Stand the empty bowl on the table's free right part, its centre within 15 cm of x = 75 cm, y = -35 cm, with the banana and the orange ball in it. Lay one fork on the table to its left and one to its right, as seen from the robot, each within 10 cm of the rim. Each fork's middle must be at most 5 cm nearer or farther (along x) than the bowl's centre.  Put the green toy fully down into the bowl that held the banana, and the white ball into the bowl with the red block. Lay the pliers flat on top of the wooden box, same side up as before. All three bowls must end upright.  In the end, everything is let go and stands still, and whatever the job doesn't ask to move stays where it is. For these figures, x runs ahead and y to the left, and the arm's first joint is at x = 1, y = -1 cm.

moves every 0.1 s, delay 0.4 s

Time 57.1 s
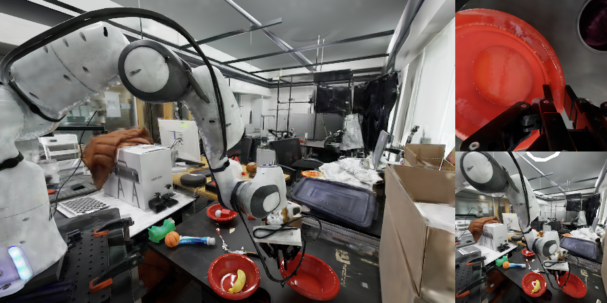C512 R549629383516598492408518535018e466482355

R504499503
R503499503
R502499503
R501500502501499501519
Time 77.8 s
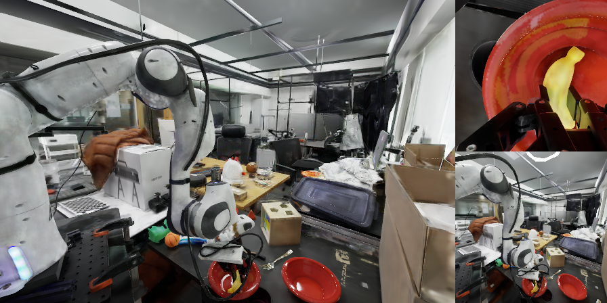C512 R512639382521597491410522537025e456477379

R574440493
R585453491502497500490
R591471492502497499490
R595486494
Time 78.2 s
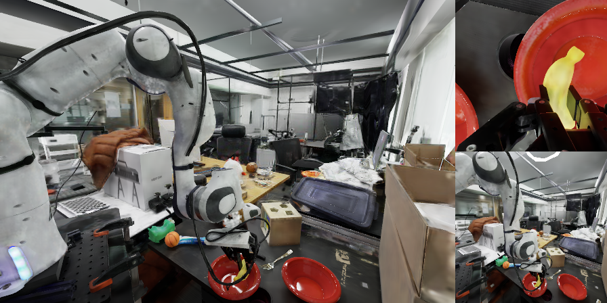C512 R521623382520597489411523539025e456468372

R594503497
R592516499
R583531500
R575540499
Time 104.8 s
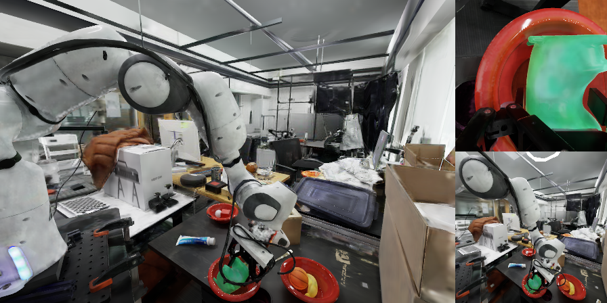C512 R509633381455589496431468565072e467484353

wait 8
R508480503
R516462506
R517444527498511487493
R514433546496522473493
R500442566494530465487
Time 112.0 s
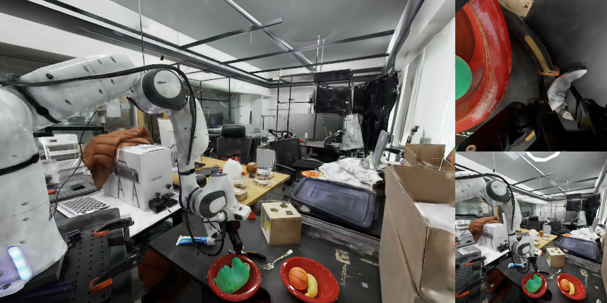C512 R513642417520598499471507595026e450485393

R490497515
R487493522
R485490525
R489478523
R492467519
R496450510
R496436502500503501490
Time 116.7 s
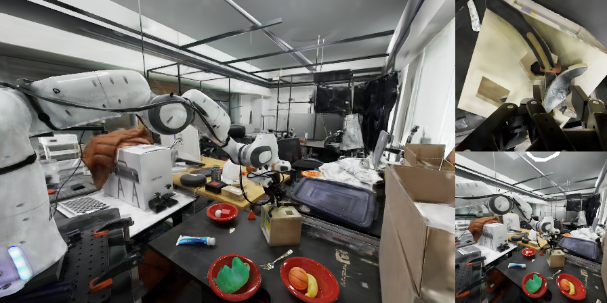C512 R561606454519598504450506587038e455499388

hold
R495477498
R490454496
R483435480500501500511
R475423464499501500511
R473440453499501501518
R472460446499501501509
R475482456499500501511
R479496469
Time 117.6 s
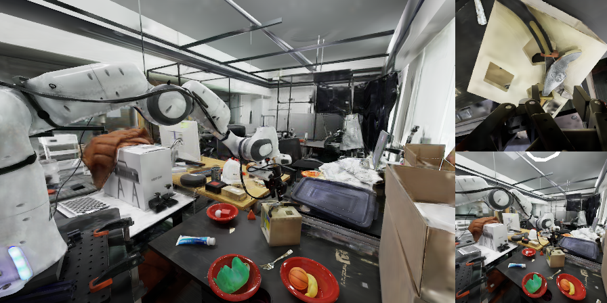C512 R561593453521598505451506587050e454489387

R484502484
R489502494
R492500496
R494498497
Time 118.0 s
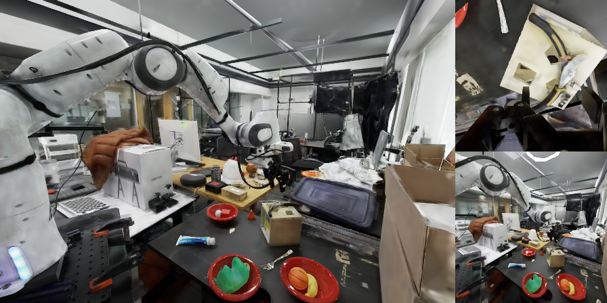C512 R558583442519598503452506588062e452472383

R495497498
R495497498
R495497498
R495497497
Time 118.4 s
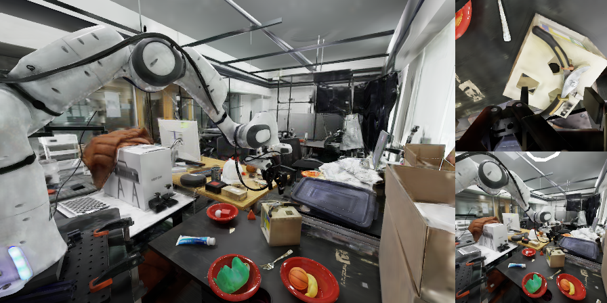C512 R556584441518598503452506588062e452470382

R495498496
R497499496
R499500497
hold
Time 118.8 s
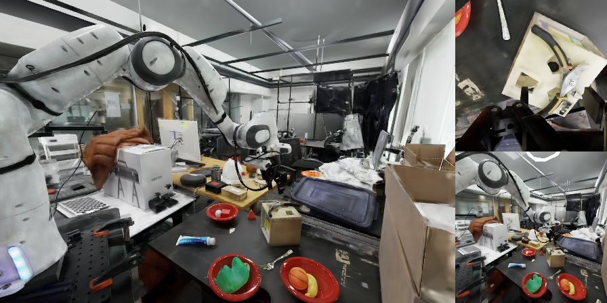C512 R555584441520598504451506587062e451469382

hold
hold
hold
R501501502
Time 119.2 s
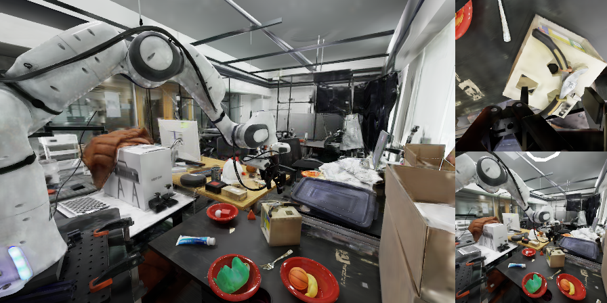C512 R554583440520598504451507587062e451467382

hold
hold
hold
hold
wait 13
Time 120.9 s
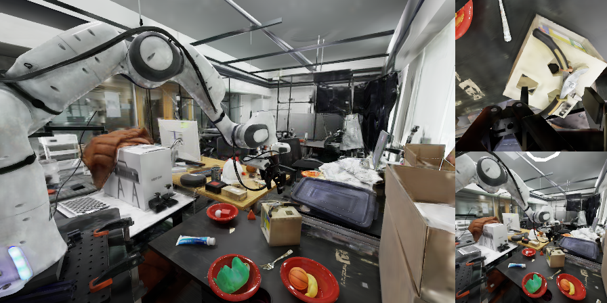C512 R555584440520598504451507587062e451468382

hold
hold
hold
hold
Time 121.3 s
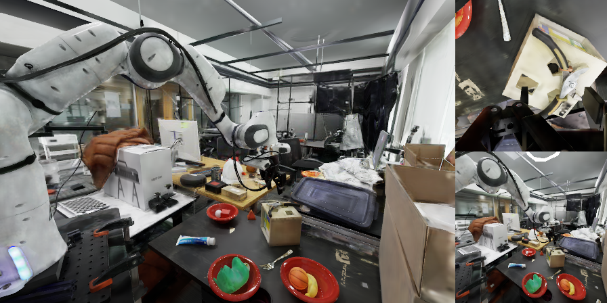C512 R555584440520598504451507587062e451468382

hold
hold
hold
hold
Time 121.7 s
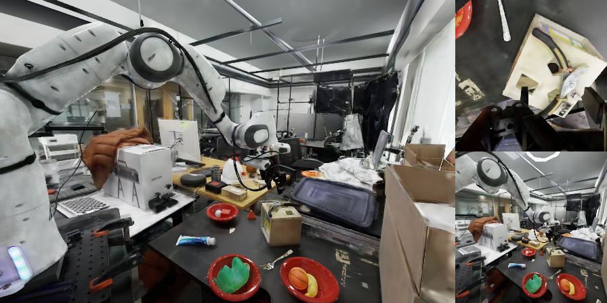C512 R555584440520598504451507587062e451468382

hold
hold
hold
hold
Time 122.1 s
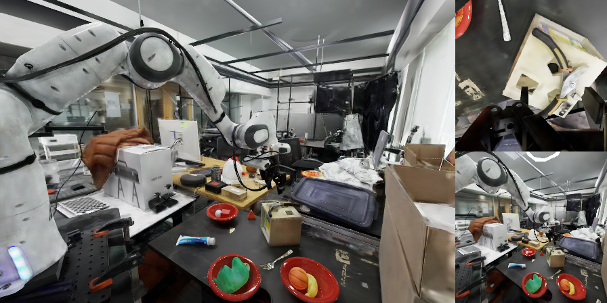C512 R555584440520598504451507587062e451468382

done
